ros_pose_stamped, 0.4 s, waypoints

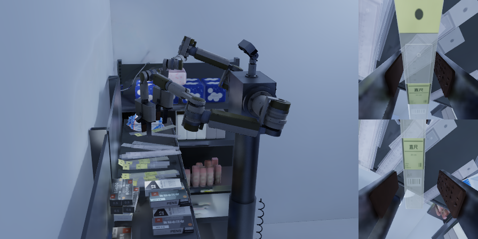R 470 -24 135, 9 6 -99, 51 -86 -1, 54. L 551 32 88, -2 -2 -100, 49 -87 1, 40. Camera 566 1774 793, -10 -93 -34, -99 11 0
right_pose: {position: {x: 0.4698, y: -0.0237, z: 0.1354}, orientation: {x: -0.963, y: -0.264, z: -0.051, w: 0.019}}
right_gripper: {position: 0.0538}
left_pose: {position: {x: 0.5506, y: 0.0323, z: 0.0878}, orientation: {x: 0.967, y: 0.254, z: -0.012, w: 0.007}}
left_gripper: {position: 0.0403}

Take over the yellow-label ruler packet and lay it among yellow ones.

right_pose: {position: {x: 0.4726, y: -0.0276, z: 0.1424}, orientation: {x: -0.963, y: -0.262, z: -0.054, w: 0.019}}
right_gripper: {position: 0.0543}
left_pose: {position: {x: 0.5530, y: 0.0373, z: 0.0865}, orientation: {x: 0.967, y: 0.253, z: -0.014, w: 0.005}}
left_gripper: {position: 0.0312}
